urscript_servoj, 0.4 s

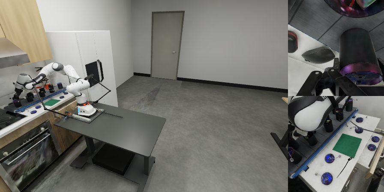R joints 157 -49 -128 -95 -48 152 5, 730 305 295, 39 33 -86, -66 75 -1, 62. Camera -1264 1089 1081, 33 -83 -45, -93 -37 0
servoj([2.7376, -0.8549, -2.2292, -1.6532, -0.8419, 2.6522, 0.0945])
rq_move(65)

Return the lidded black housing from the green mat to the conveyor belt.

servoj([2.7442, -0.8721, -2.2225, -1.6217, -0.8404, 2.6151, 0.1022])
rq_move(186)
